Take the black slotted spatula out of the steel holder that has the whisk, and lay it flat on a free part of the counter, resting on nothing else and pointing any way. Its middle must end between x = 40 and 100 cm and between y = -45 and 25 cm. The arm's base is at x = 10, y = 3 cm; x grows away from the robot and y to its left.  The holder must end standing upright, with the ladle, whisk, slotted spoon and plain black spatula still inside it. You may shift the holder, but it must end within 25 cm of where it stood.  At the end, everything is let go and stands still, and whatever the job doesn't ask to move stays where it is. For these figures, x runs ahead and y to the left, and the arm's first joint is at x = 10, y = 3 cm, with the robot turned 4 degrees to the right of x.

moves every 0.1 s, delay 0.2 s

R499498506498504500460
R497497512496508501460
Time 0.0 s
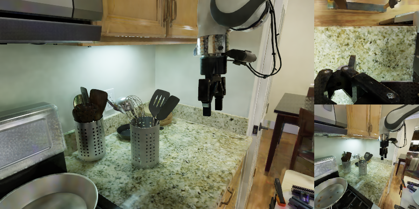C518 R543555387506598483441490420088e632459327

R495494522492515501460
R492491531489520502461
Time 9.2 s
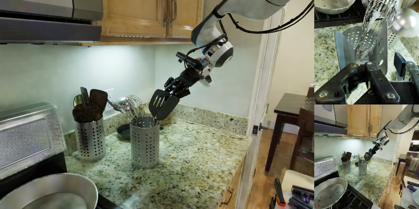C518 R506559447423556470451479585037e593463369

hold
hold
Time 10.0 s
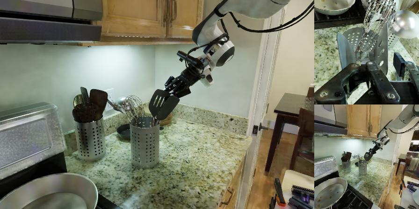C518 R507558447423556470451478585030e594463368

R499500501501500500486
hold
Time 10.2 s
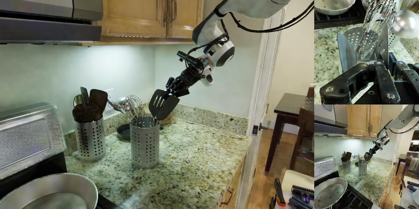C518 R507559447423556470451478585010e594463368

R501493504500502500500
R503485507498503500500
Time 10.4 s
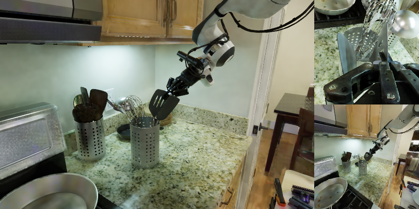C518 R507559447423556470451478585003e594463368

R506472512498506500500
R510460517498508500497
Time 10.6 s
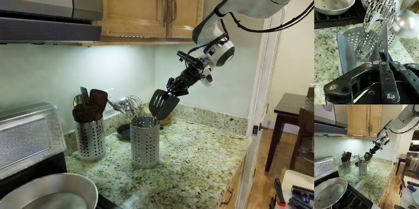C518 R507558447423556470451478585003e594463368

R515449520499512500497
R519443521499514501497
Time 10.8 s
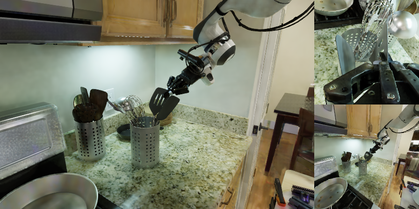C518 R507556448422556472454478586003e595462367

R523439520499517501497
R528439517498519501497
